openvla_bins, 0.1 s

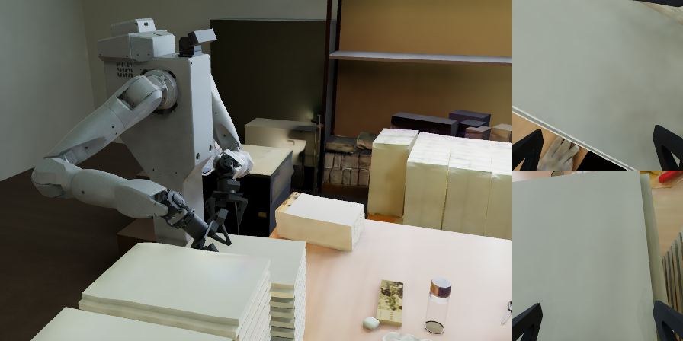R -93 238 1375, 72 66 23, -17 49 -86, 89. L -100 167 1578, 4 88 -48, -95 -11 -30, 89. Camera 1098, 0 -94 -34

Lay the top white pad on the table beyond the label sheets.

127 129 128 130 127 129 253 128 129 127 129 127 127 253
